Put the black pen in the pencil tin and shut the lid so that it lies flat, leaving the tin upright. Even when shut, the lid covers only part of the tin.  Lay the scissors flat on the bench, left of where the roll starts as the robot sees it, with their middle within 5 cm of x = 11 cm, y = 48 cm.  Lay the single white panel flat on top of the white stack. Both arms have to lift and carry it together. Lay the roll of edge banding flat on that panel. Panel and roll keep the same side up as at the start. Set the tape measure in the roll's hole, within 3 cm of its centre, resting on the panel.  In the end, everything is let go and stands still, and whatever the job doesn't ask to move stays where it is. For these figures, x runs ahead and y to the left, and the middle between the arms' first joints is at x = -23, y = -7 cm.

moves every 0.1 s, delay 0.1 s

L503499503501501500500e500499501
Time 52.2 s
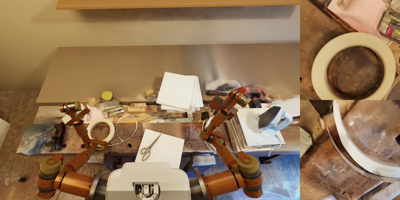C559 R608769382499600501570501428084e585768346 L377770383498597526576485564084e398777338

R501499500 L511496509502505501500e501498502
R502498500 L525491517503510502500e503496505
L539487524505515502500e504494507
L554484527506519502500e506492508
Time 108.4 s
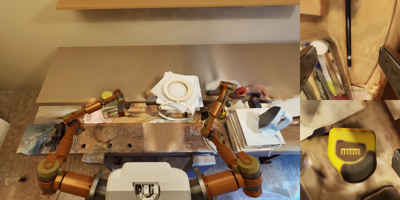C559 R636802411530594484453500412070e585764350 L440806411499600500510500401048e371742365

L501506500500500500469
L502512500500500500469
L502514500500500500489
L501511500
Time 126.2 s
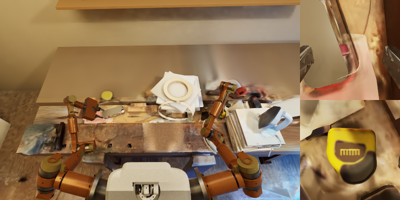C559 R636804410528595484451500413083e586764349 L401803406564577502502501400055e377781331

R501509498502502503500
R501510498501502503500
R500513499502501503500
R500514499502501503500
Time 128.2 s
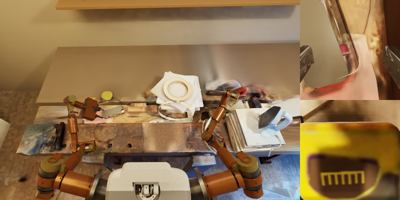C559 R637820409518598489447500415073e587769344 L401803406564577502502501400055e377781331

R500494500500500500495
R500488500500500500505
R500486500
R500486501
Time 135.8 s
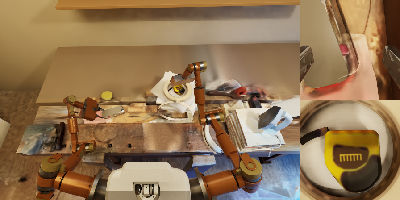C559 R547753439491595530596501526084e580745365 L401803406564577502502501400055e377781331

R500487500e493492503
R500493500e494496501
hold
hold
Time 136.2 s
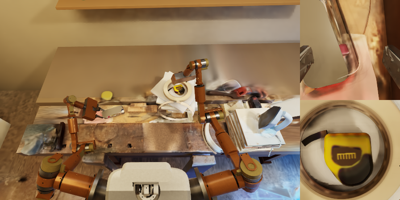C559 R548750439492595530597500525084e579742366 L401803406564577502502501400055e377781331

hold
hold
hold
hold
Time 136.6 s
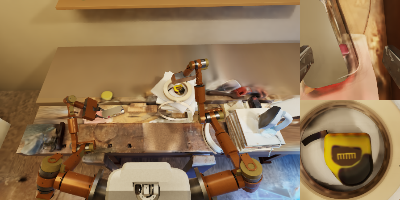C559 R548750439492595530597500525084e579742366 L401803406564577502502501400055e377781331

hold
hold
hold
hold
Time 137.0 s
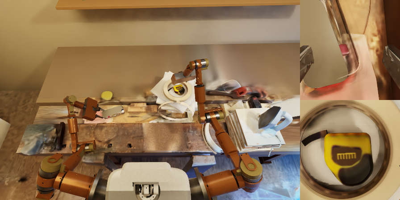C559 R548750439492595530597500525084e579742366 L401803406564577502502501400055e377781331

hold
hold
hold
hold
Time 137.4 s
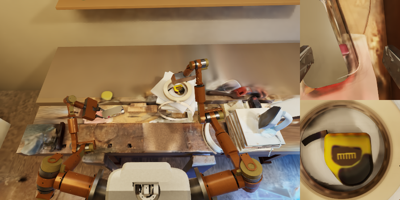C559 R548750439492595530597500525084e579742366 L401803406564577502502501400055e377781331

done
